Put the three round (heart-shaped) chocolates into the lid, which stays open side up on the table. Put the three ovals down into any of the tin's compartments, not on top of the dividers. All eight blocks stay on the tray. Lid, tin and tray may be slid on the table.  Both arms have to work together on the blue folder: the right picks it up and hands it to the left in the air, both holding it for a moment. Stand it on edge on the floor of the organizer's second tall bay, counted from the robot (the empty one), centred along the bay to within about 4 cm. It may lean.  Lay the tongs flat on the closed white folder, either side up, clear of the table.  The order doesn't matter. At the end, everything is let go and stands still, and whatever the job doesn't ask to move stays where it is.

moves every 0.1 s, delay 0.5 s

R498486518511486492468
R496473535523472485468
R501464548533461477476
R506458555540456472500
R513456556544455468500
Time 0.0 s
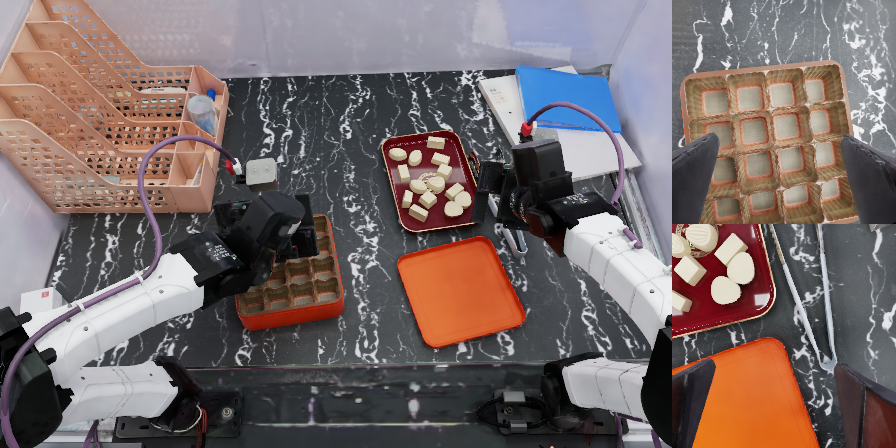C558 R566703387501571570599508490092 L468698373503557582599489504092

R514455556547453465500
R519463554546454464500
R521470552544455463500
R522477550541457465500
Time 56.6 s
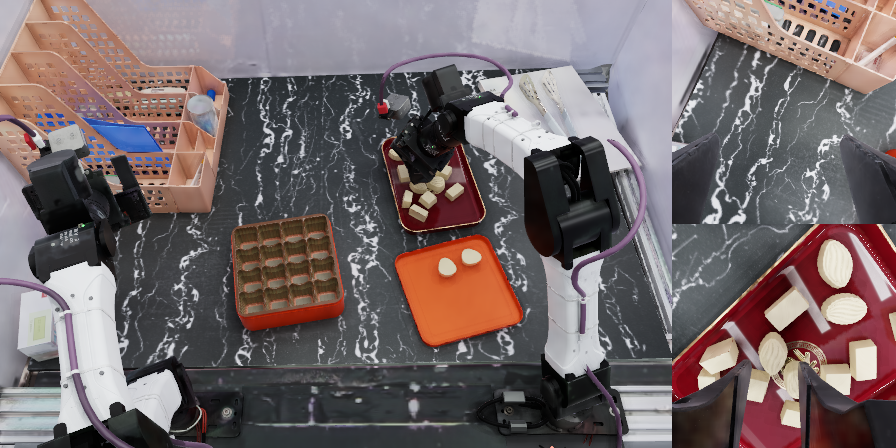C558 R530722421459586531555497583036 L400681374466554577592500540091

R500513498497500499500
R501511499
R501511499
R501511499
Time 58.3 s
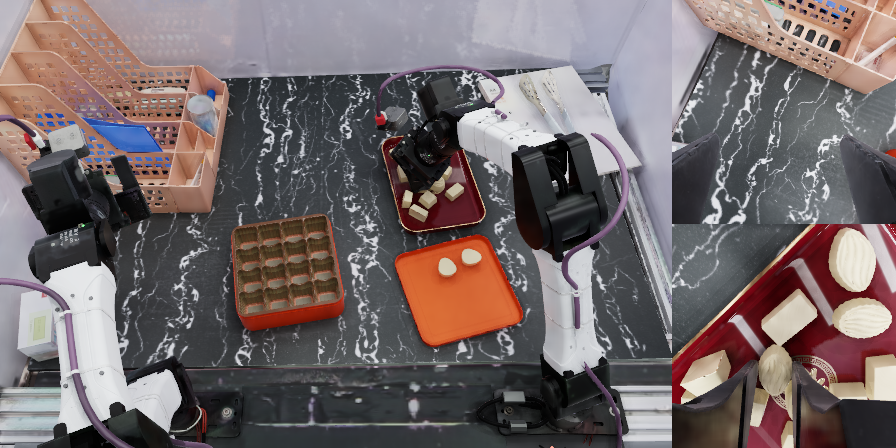C558 R530729421460588527555499583026 L400681374466554577592500540091

R501455488504506500490
R499438481505509500490
R480438461502508498490
R462451441497506496490
R450472424491504494490
R448488416486504492490
R453490420487506492490
R455484428490508493490
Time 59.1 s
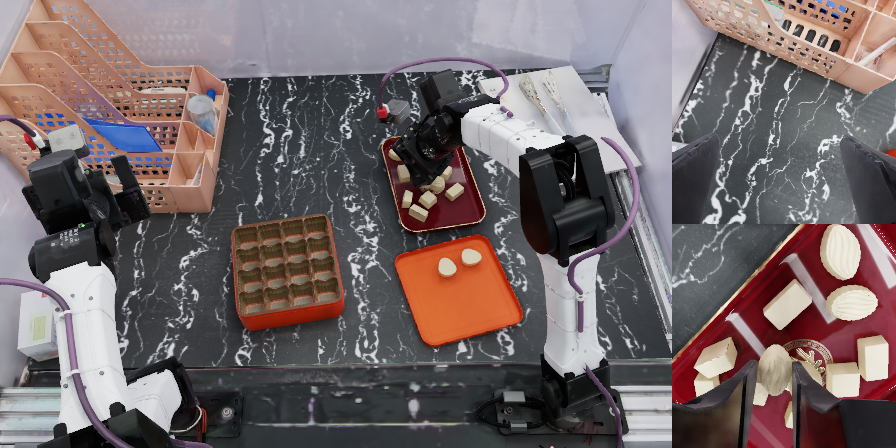C558 R531724420462588530558498581026 L400681374466554577592500540091

R450480436495507495490
R444479440498506498490
R447492445499503498490
R452506449498501498490
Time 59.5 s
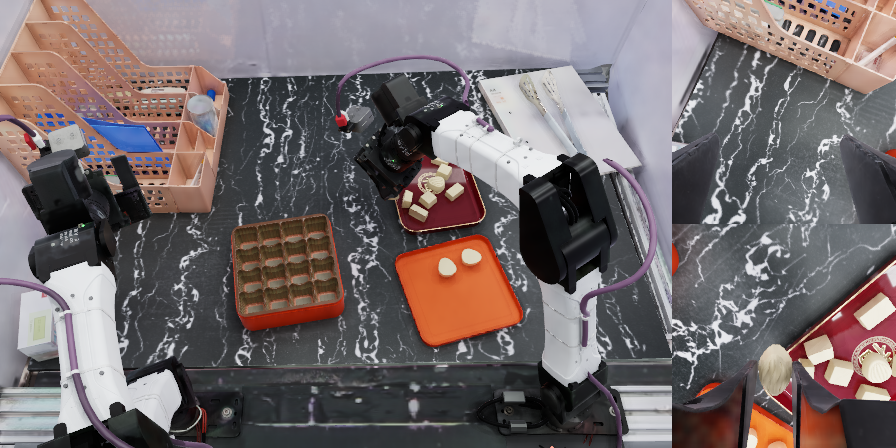C558 R512711401465590527557498582026 L400681374466554577592500540091

R474520464497502495490
R492526477497503493490
R502517491499504495490
R507510497500504496490
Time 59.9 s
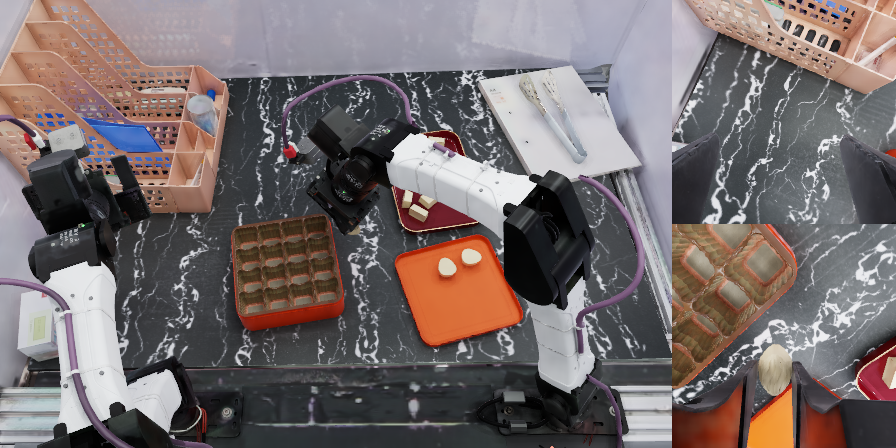C558 R493706380467592522557500582026 L400681374466554577592500540091

R508508499500503497490
R508508500500502497490
R508508500500502497490
R507507499500502497490
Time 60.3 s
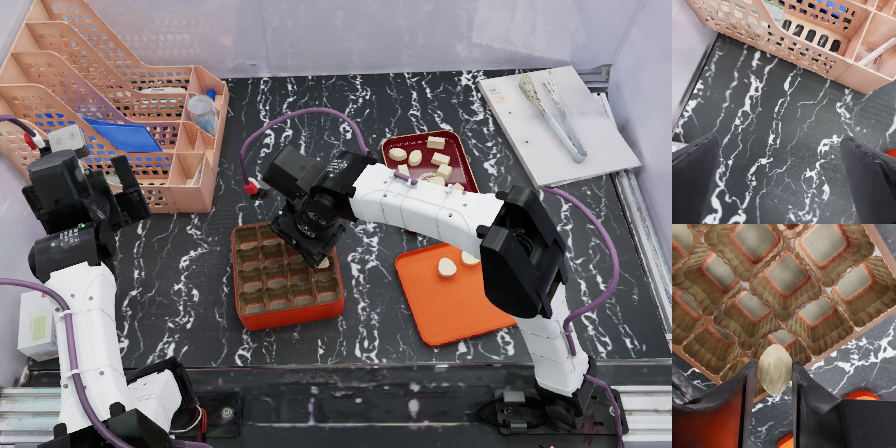C558 R482710368468593519554502584026 L400681374466554577592500540091

R506506499500502498490
R503502500
hold
R499497501
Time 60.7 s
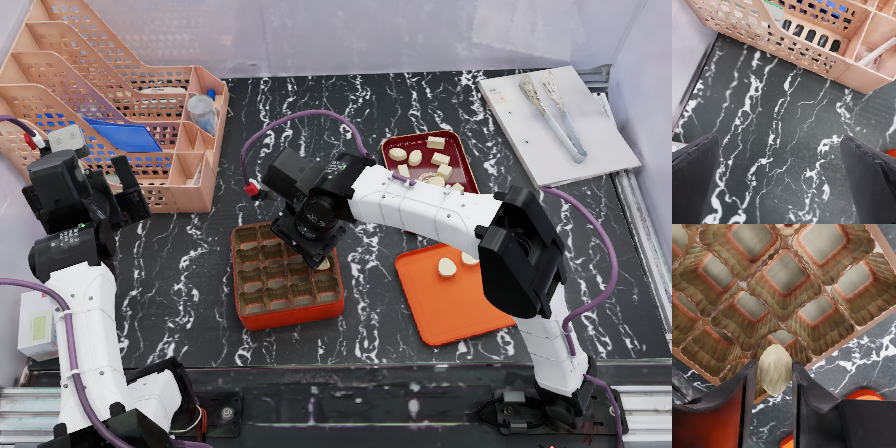C558 R482710367469593519555501583026 L400681374466554577592500540091

R499497501
R499497500
R499497500
R499498500
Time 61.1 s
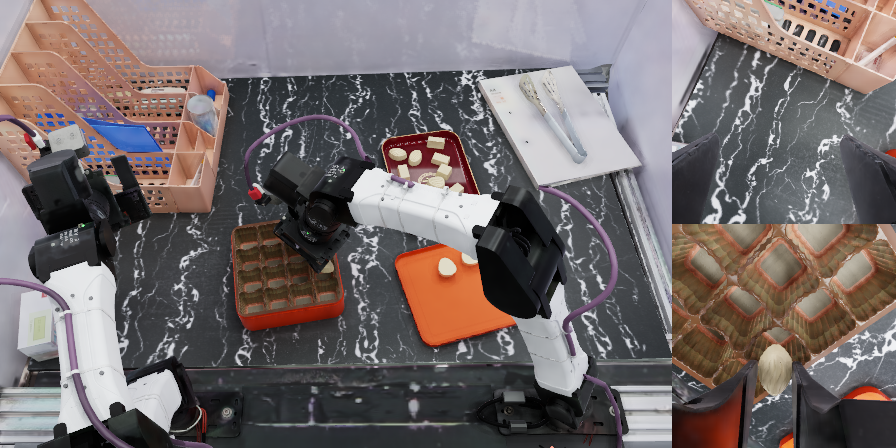C558 R484713367472594519557500582026 L400681374466554577592500540091

R500497500
R500498500
R500498500
R500498500
R500498500
R500498500
R500498499
R500498499
R500498499
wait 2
R500504500499500499490
R500509500499500498490
R500514500498500497490
R500518500498500496490
R500522500497500495490
R500526500497500495490
R500526501497500495490
R500523501497500495490
R501520500497500496514
R501518500498500496500
R500517500498500496500
R500517499498500496492
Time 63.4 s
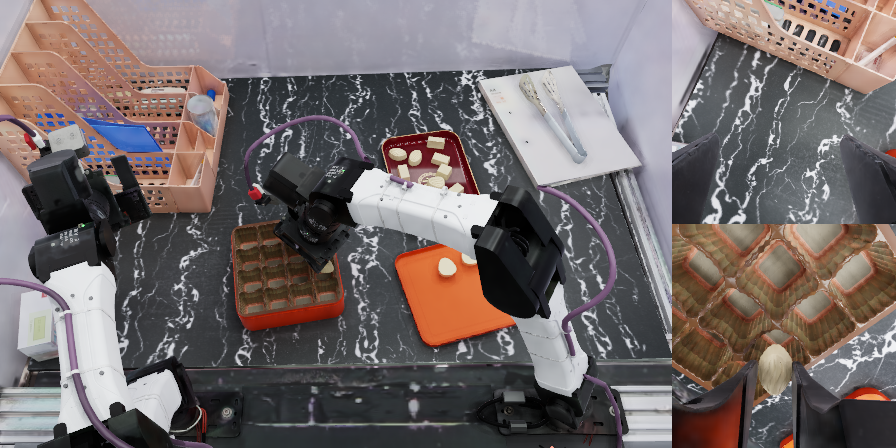C558 R484713367472594519557500582026 L400681374466554577592500540091

R501516500498500496491
R500510501499500498492
R500502501
hold
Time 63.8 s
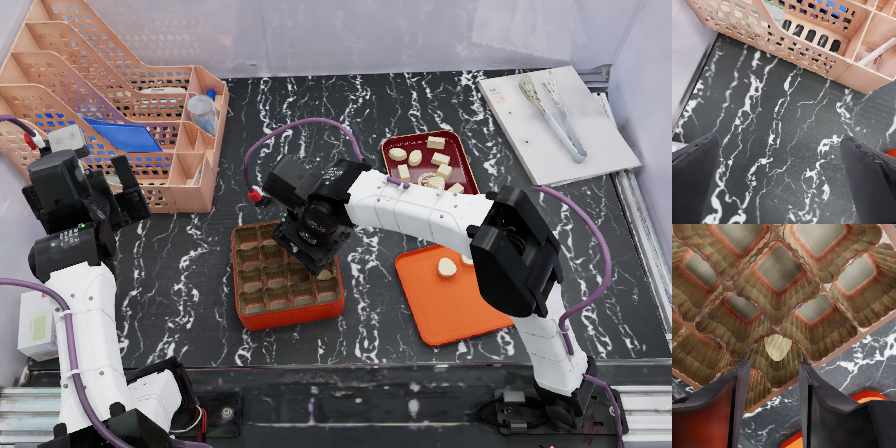C558 R484715367473594519557500582038 L400681374466554577592500540091

hold
hold
R500489501501500502500
R500478500502500504500
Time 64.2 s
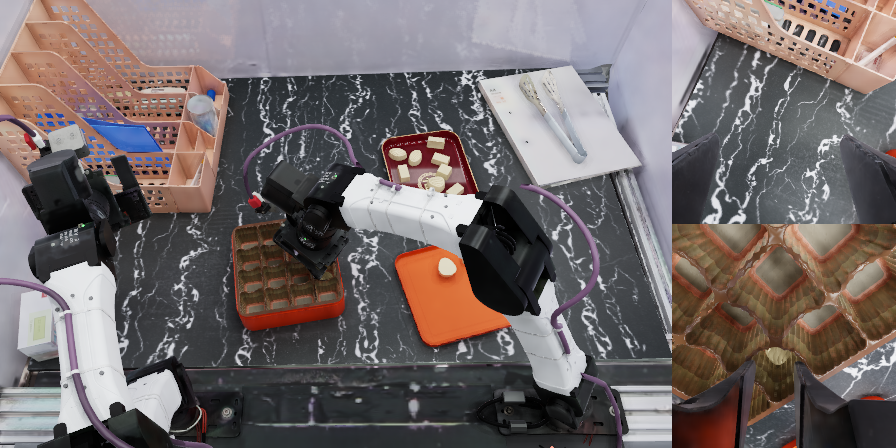C558 R484719367476596517557499582030 L400681374466554577592500540091

R499465502505501507500
R497452502507502511500
R506448513508508512500
R516447524508514513500
R536462540507523511500
R554479554505530508500
R565494560504534505515
R566498561504535504515
R563499558504534505511
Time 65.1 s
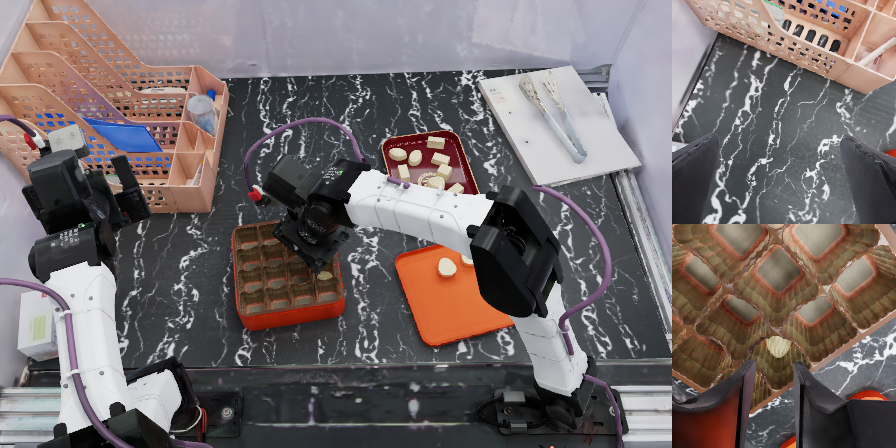C558 R484713368472594521559500581029 L400681374466554577592500540091

R561498556505534505500
R562500555505534505500
R562503555504535504500
R561508553503533503500
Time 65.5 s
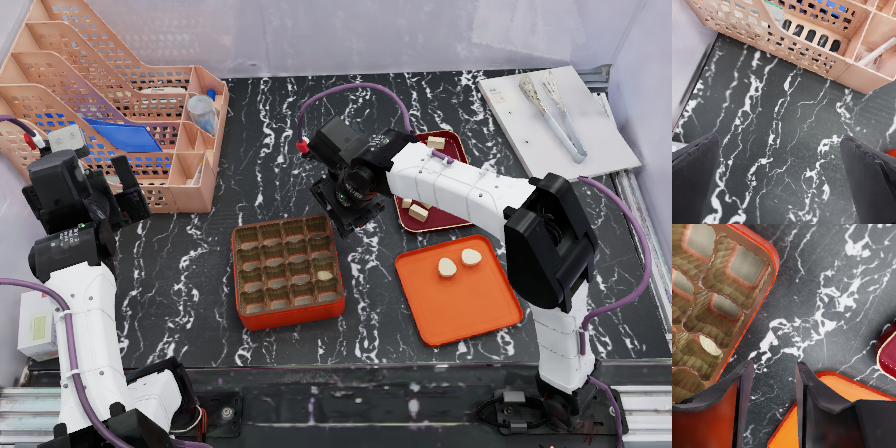C558 R500710385476592531579500561037 L400681374466554577592500540091

R560514553501531502500
R547510547502525502500
R534500542504519502500
R517492526506511502500
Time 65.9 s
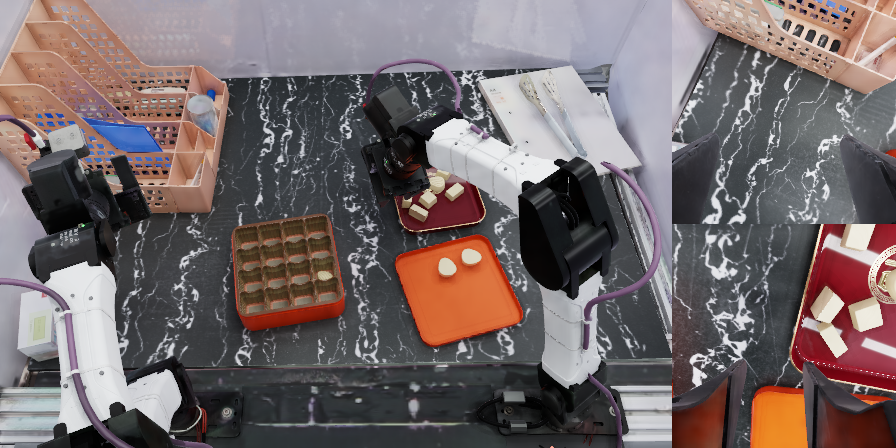C558 R520712403486591540595502530043 L400681374466554577592500540091

R504488516506505502500
R498488507504502501500
R497488505504501501500
R497489505504501501500
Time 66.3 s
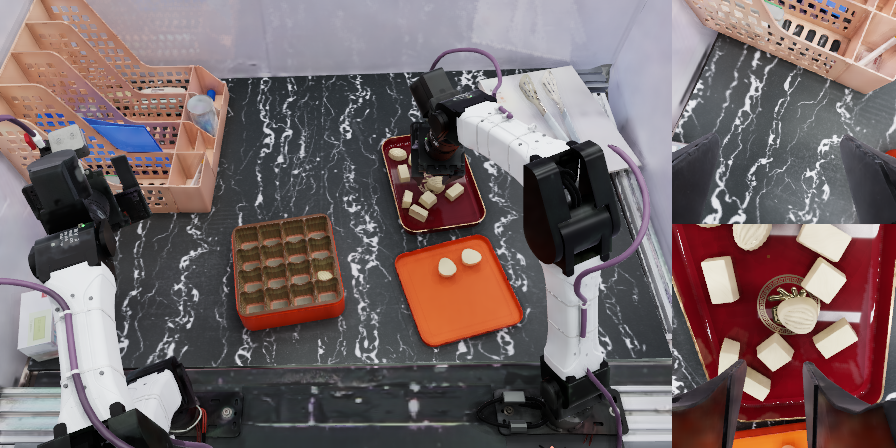C558 R540719417499592540600501499043 L400681374466554577592500540091

R498489504503501501500
R498489504503501501500
R498489504503500501500
R498491503
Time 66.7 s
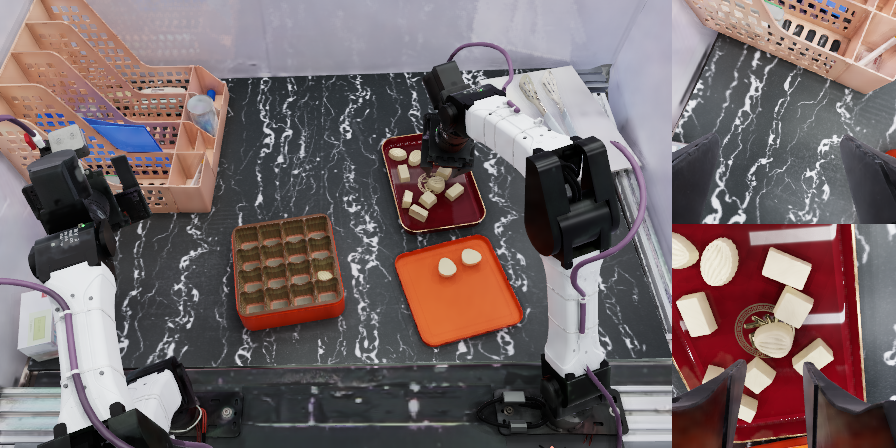C558 R543720421501591542600502493043 L400681374466554577592500540091

R499494501
R499494500
R499494500
R499494500
R499495500
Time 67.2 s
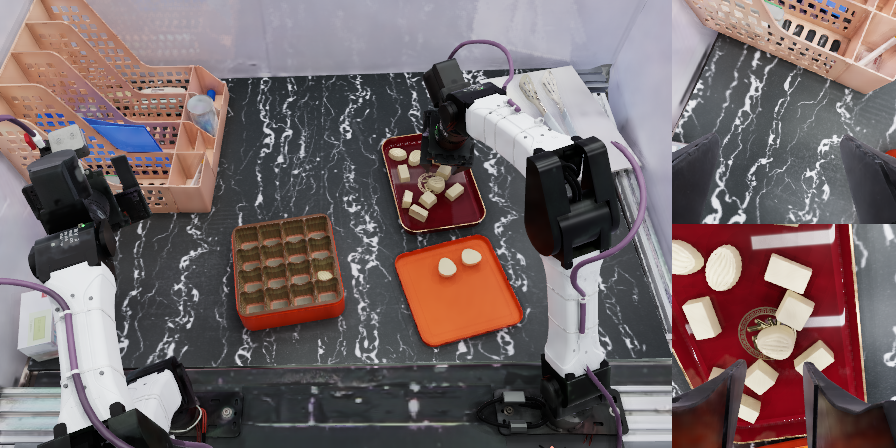C558 R543719422501590543600503492043 L400681374466554577592500540091

R499495500
R499496500
hold
hold
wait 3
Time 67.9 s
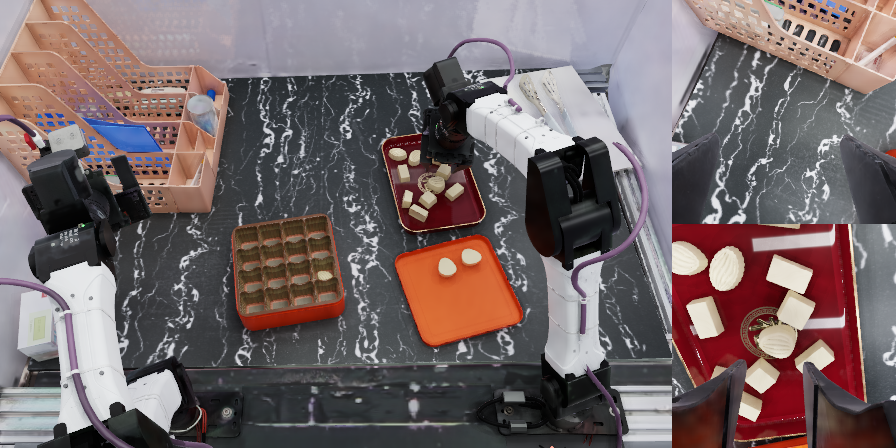C558 R543717422501590544600503492043 L400681374466554577592500540091

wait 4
R499512500498500499500
R497521501497500499500
R498529500495500498500
R499537499493501497500
R501541498492501497500
R502539497492501497500
R502530498494501498500
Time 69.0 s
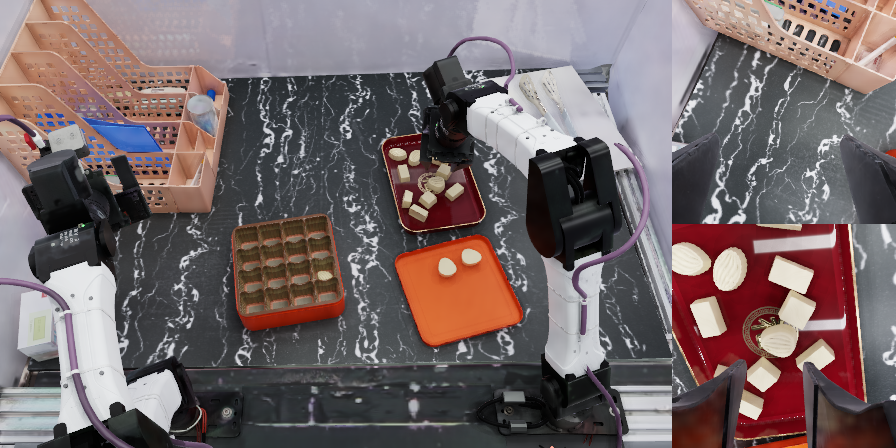C558 R542717423500590545600504492043 L400681374466554577592500540091

R501525499496501498500
R501521498496501498500
R502520498496501498500
R502520497495501498500
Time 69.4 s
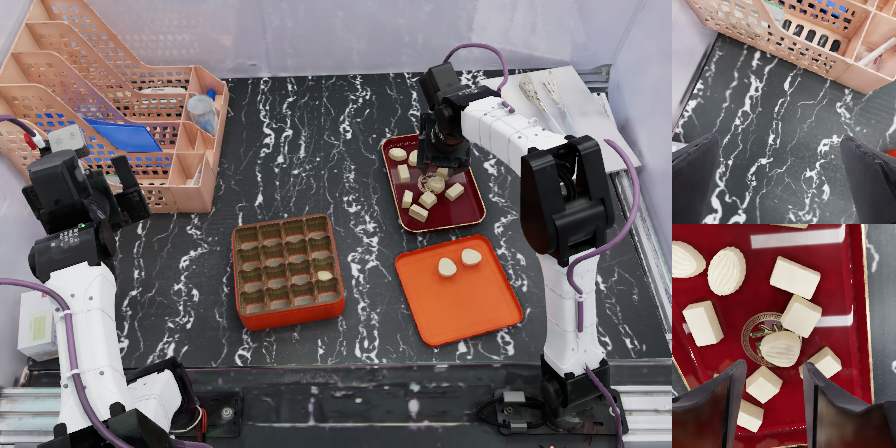C558 R542722423501591542600502492043 L400681374466554577592500540091

R502520497495501498500
R502519497496501498500
R502518497496501499500
R502515497496501499500
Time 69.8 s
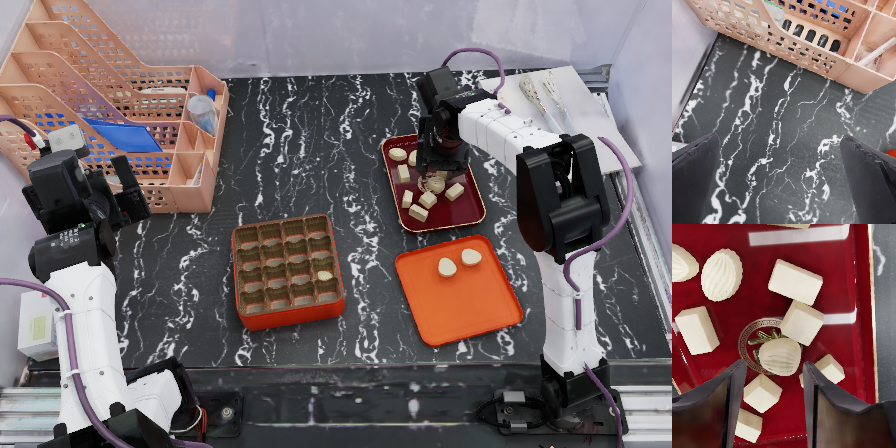C558 R542724423502591541600502492043 L400681374466554577592500540091

R501510498
R501504499
hold
hold
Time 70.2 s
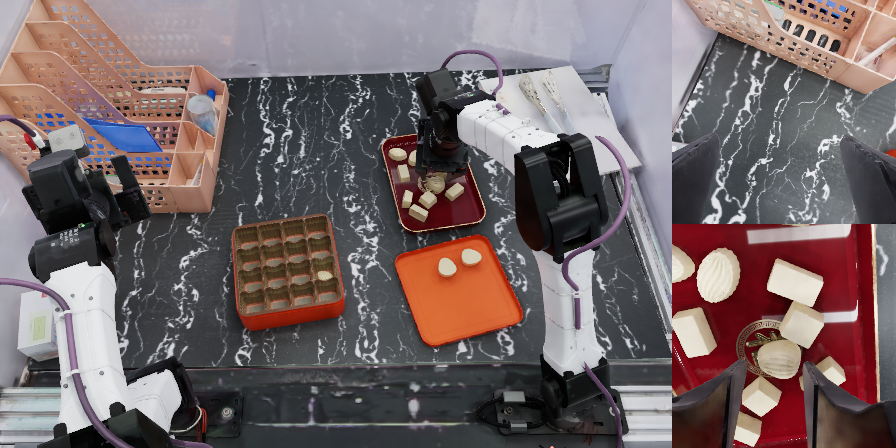C558 R542726423502592540600501492043 L400681374466554577592500540091

hold
hold
hold
R501500498
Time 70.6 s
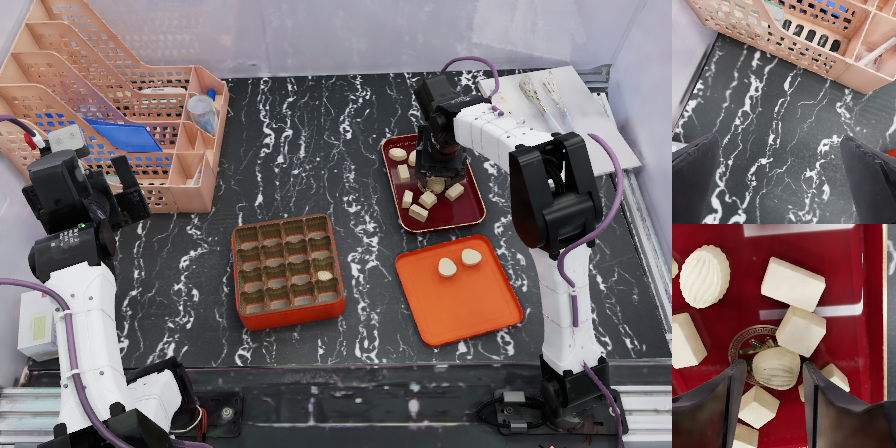C558 R542729422503593538600500492043 L400681374466554577592500540091

R501500498
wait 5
R500500500500500500478
R500500500500500500478
R500500500500500500484
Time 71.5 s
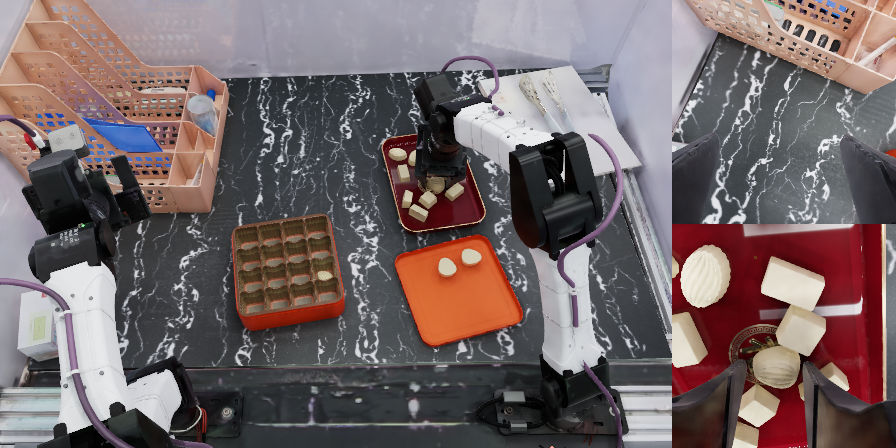C558 R542729422503593537600500492043 L400681374466554577592500540091

R500500500500500500488
R500500500501500500488
R500500500501500500488
R500487499503499501490
R500475499505498502490
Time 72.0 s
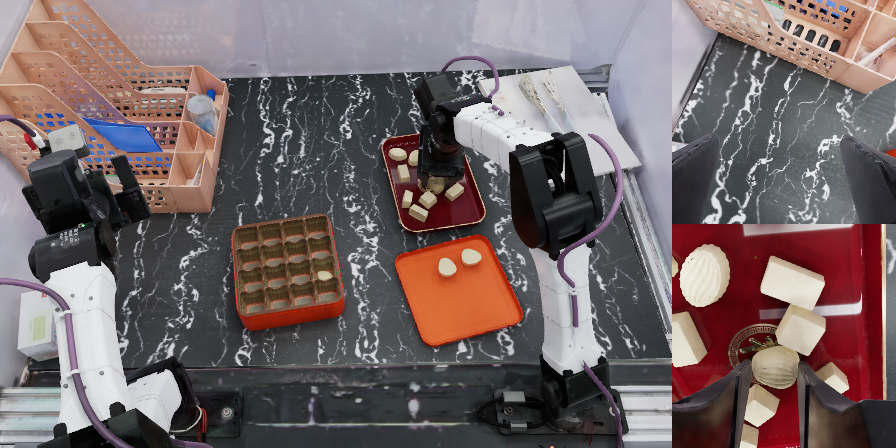C558 R542729422503593537600500492034 L400681374466554577592500540091

R498455499510494503490
R496436498515490505490
R501445471511484504490
R506464447507480501490
R511489425500477498490
R511504417497475497490
R508507419496474497490
R508506419497473498490
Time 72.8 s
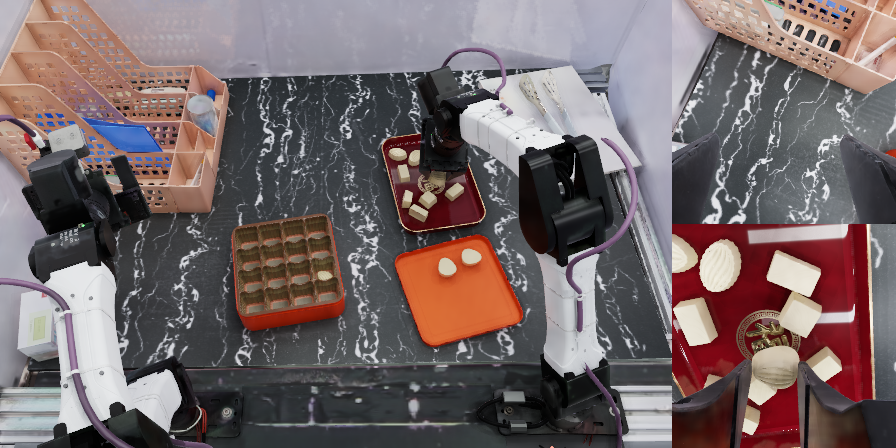C558 R542723422501591541600501493034 L400681374466554577592500540091

R508504422499474499490
R509505422499475499490
R504504436502478500490
R499504449505480502490
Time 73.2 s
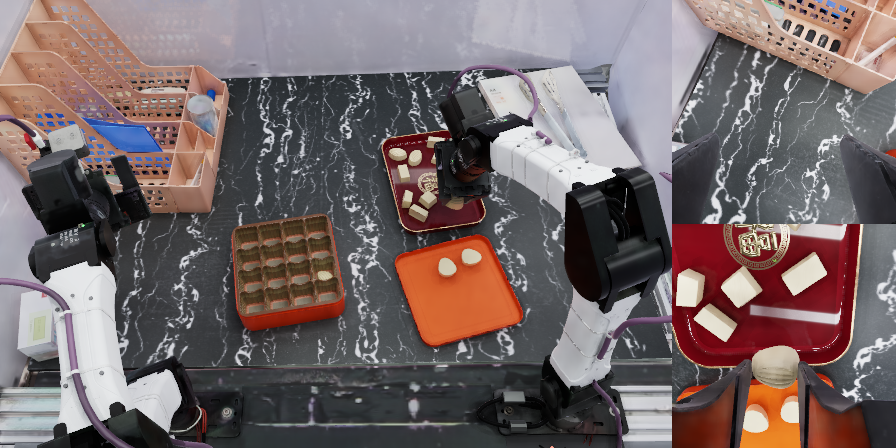C558 R547716398494591540599501512034 L400681374466554577592500540091

R498515466503485501490
R499527476501489501490
R499532488499493500490
R498532493499495500490
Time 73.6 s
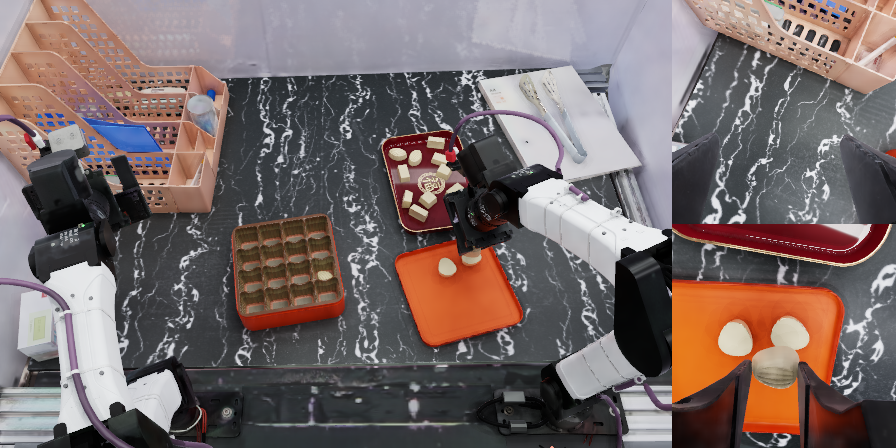C558 R551717377489592537595500530034 L400681374466554577592500540091

R497526496499496500490
R497523495499496500490
R498517496499496500490
R497512496500496500490
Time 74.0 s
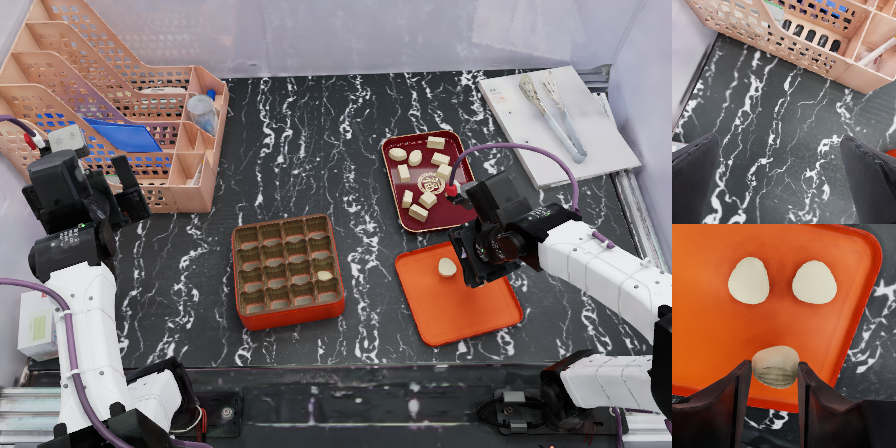C558 R553720363483591537590499543034 L400681374466554577592500540091

R497508498500496500490
R497507497500496500490
R498507497499497500490
R498507497499497500490
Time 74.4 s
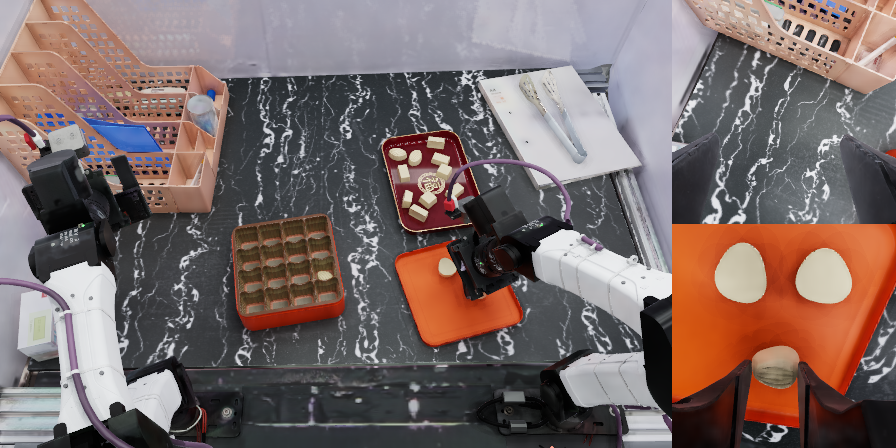C558 R553727361484593534590499544034 L400681374466554577592500540091

R499506497499497500490
R499504497
R499502499
hold
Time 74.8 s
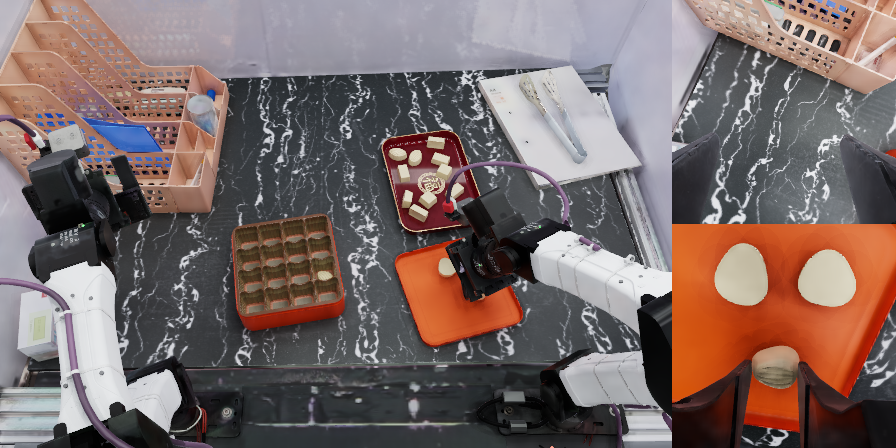C558 R553727361484592535590499544034 L400681374466554577592500540091

hold
hold
hold
hold
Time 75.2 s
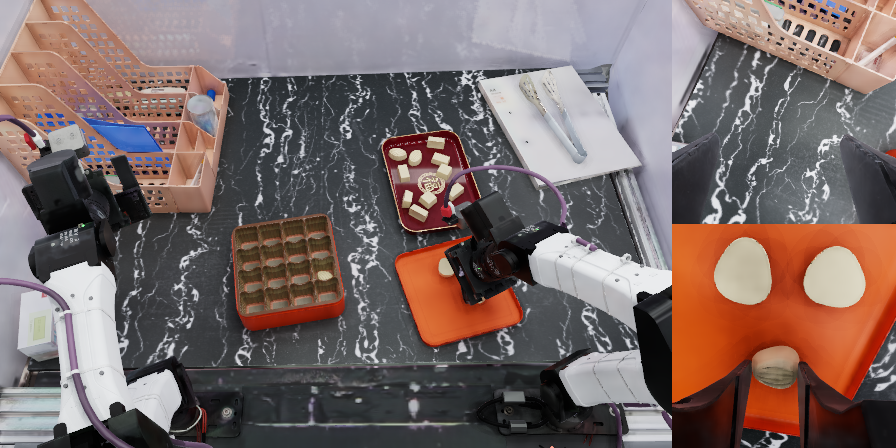C558 R553729360483593533589499546034 L400681374466554577592500540091

R500500499500500500514
R500500499500500500510
R500500499500500500509
hold
hold
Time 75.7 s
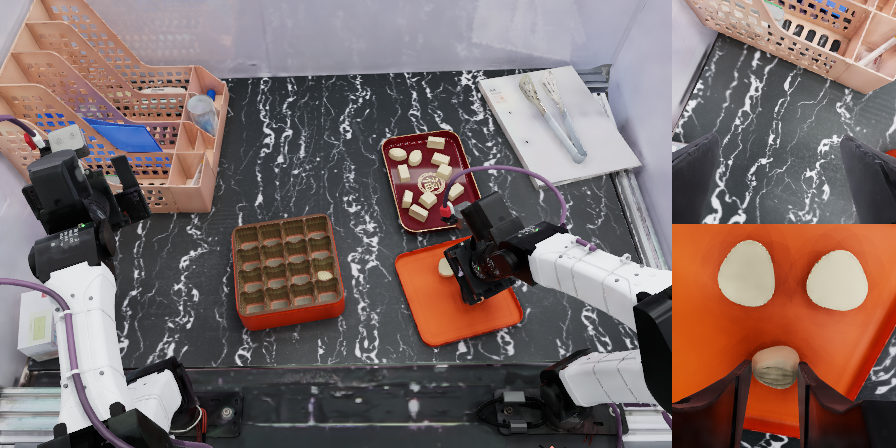C558 R553729360483593534588500547034 L400681374466554577592500540091

hold
R500486498503499502500
R500474496506497504500
R491453512515493509500
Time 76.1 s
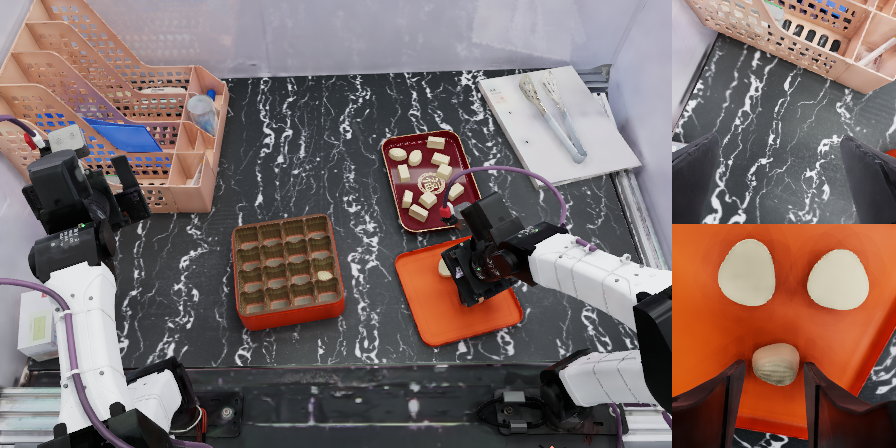C558 R553729360483593533588500547045 L400681374466554577592500540091

R482439527522489512500
R477454548518487510500
R473469565513486507500
R472485578509485504492
R470492582508484504492
R469491582509483505493
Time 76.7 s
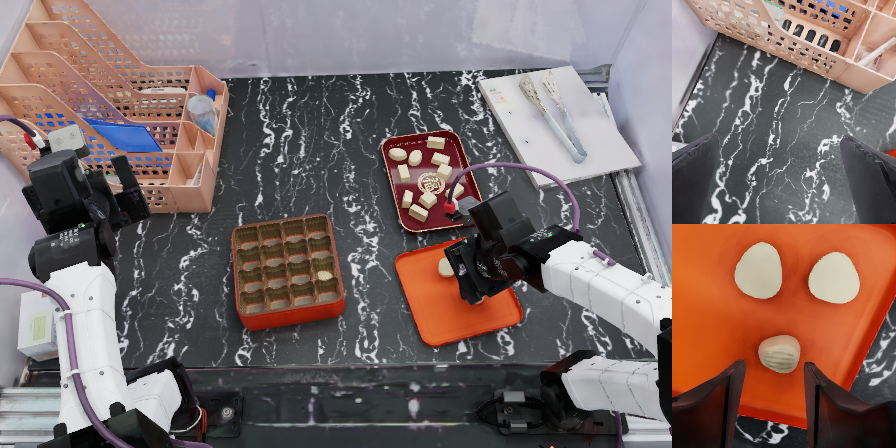C558 R551722361476588541587500550045 L400681374466554577592500540091

R467482585512483507500
R466482587512482507500
R467486584510482507500
R469490581508482506500
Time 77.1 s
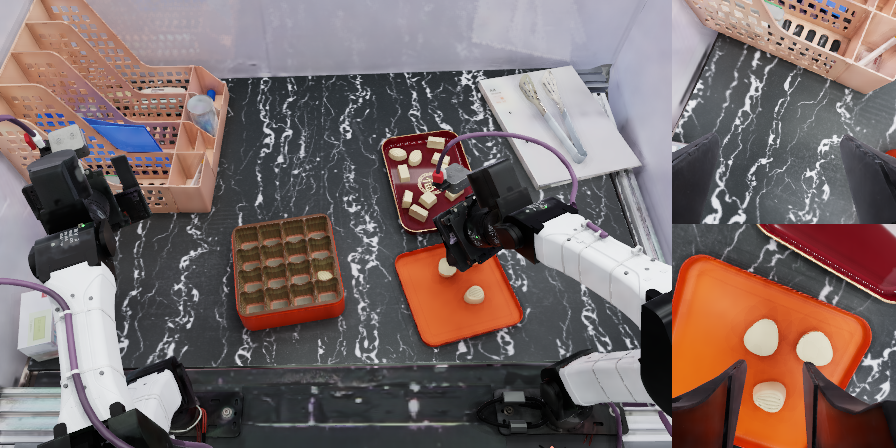C558 R545717376467584543580501560040 L400681374466554577592500540091

R471491579507483506500
R473490578508485506500
R475490577507486505500
R481489566507490505500
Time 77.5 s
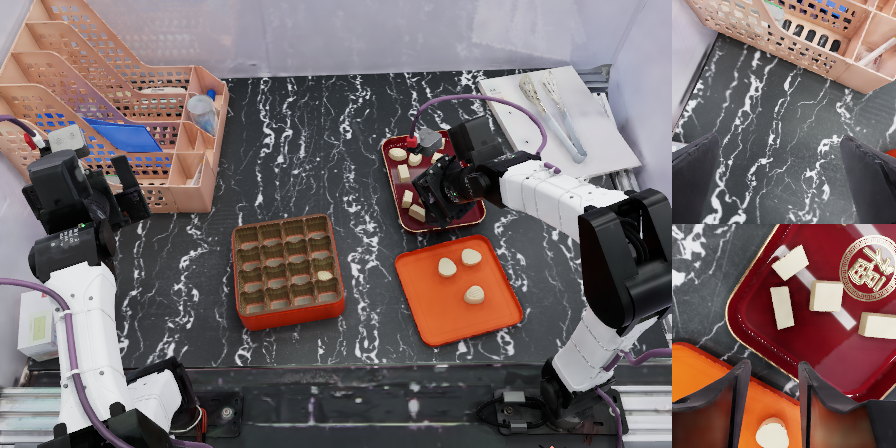C558 R535718399458581541570501571036 L400681374466554577592500540091

R485488556507492504500
R494491530504495503500
R499491515502497502500
R502493505
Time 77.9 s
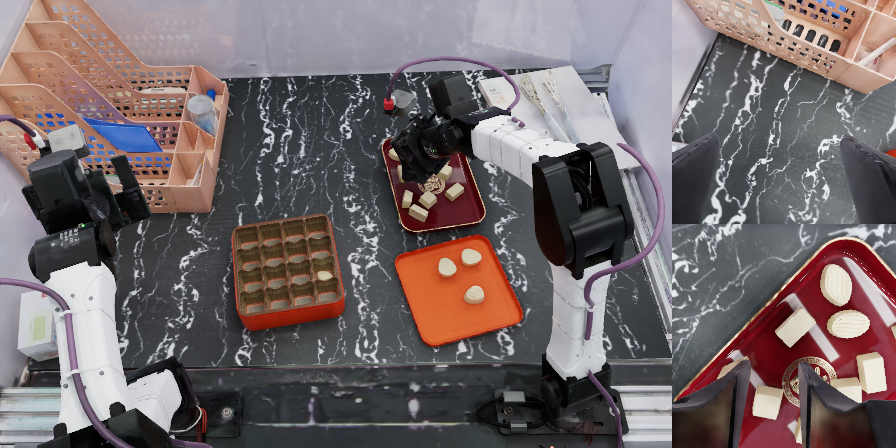C558 R525718424448576540559498581036 L400681374466554577592500540091

R503493504
R503492505
R503491505
R502492505
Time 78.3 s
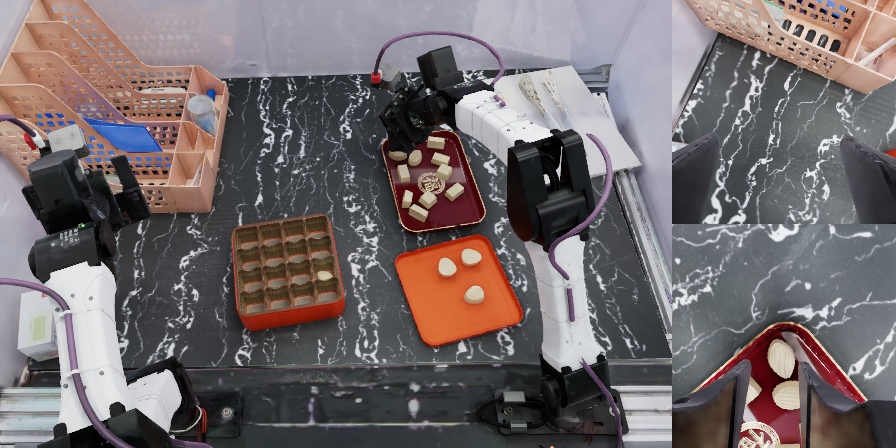C558 R520717440443571541554494584036 L400681374466554577592500540091

R502495504
hold
R500502500
R499504499
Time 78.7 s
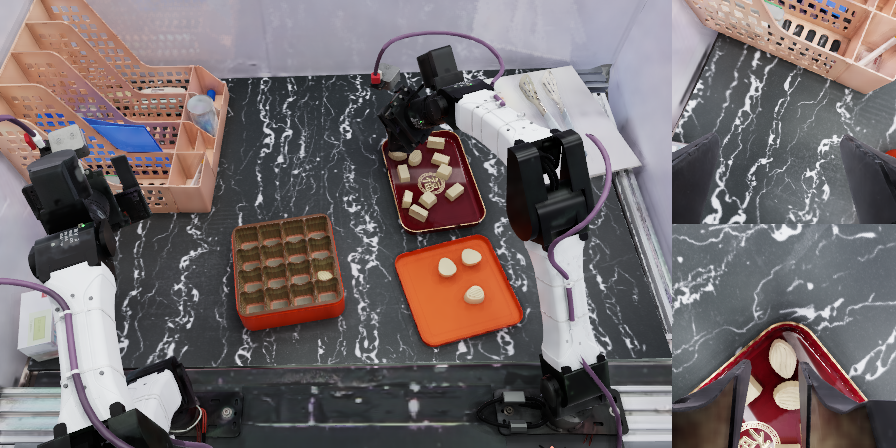C558 R519717440443571540553495585036 L400681374466554577592500540091

R499503499
R500500500
hold
hold
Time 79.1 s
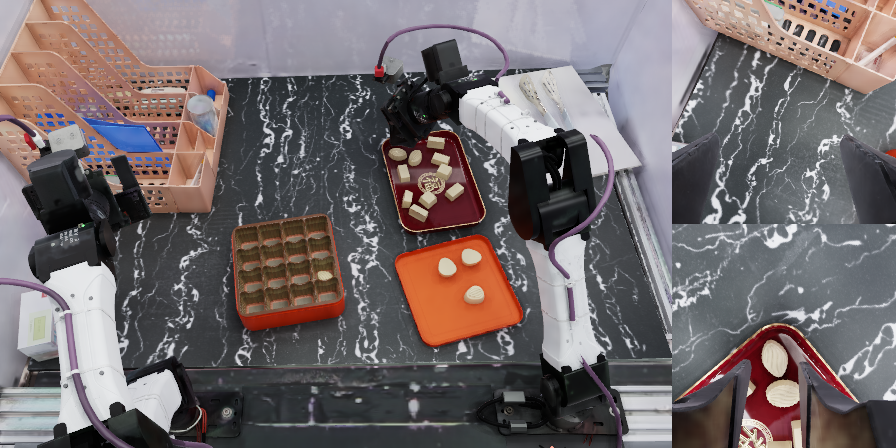C558 R520715442441570541553494585036 L400681374466554577592500540091

R501509502499500500500
R503519504
R503527504497500499500
R503531504497500499500
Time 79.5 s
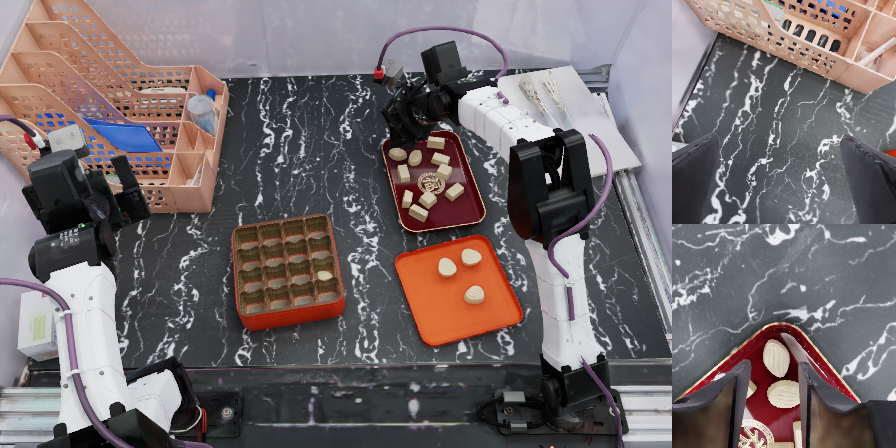C558 R520716441441570540553495585036 L400681374466554577592500540091

R502526504
R501517505499500500500
R500509505
R500507505
R500503505
R500501505
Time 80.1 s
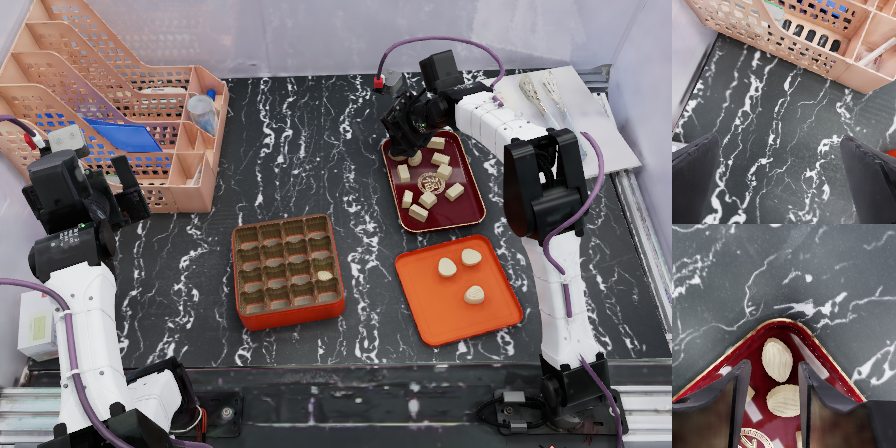C558 R521724441443573536552499585036 L400681374466554577592500540091

R500500504
R500500504
R500501504
R500501504
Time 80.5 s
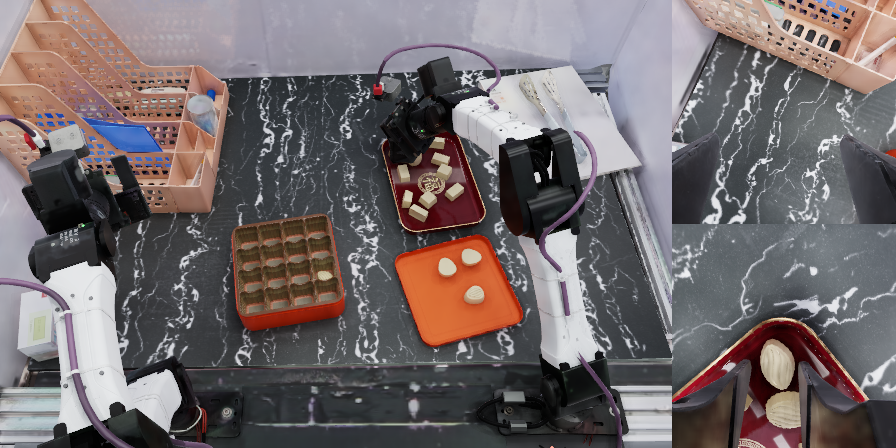C558 R521728441443574535552500585036 L400681374466554577592500540091

R500501503
R501502502
R501503500
R501503499
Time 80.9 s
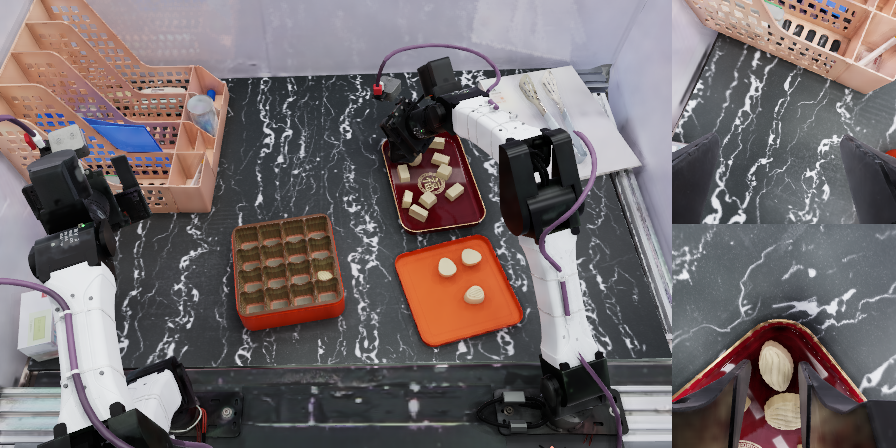C558 R521728441443574535552500585036 L400681374466554577592500540091

R500503498
R500503497
R500503497
R500503497
